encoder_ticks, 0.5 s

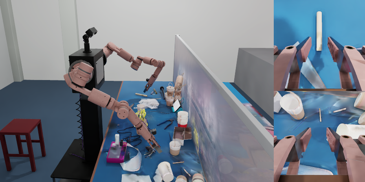R joints -65 -3 38 -92 105 25 -6, 511 -599 101, 58 11 -81, 21 -98 2, 35. L joints -137 -68 136 -69 -62 116 158, 367 446 64, -46 20 -87, 40 92 0, 36. Camera 510 -1775 870, -10 93 -34, 99 10 0
1307,2018,2478,1006,3243,2335,1977,35,486,1277,3593,1266,1340,3372,3850,36

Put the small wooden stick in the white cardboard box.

1493,2378,2737,1422,2948,2822,1807,34,486,1277,3593,1266,1340,3372,3850,38
